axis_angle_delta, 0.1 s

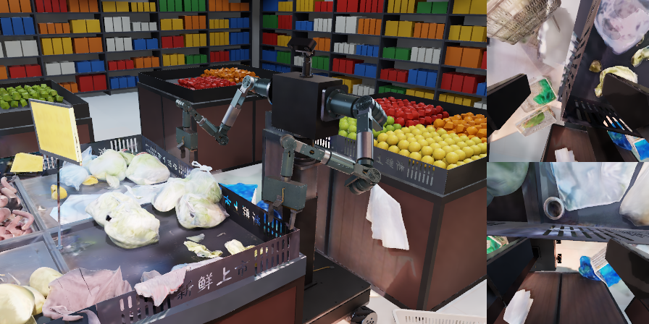R 477 -426 190, 2 -3 -100, 1 -100 3, 80. L 599 463 225, 14 4 -99, 27 -96 0, 80. Base. Camera 1518 1478 950, -56 -75 -34, -80 60 0

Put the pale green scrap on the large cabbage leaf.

right position: 0.0 0.0 0.0; rotation: -0.04 -0.95 -0.31 0.1
left position: 0.0 0.0 0.0
base: 0.1 -0.1 -0.1
